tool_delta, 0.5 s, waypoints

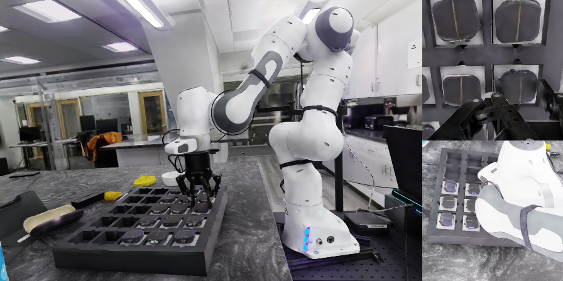R -51 280 672, 1 100 1, 98 0 -20, 44. Camera 349, -1 13 99, 100 8 0

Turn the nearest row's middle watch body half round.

R497497499501499498489
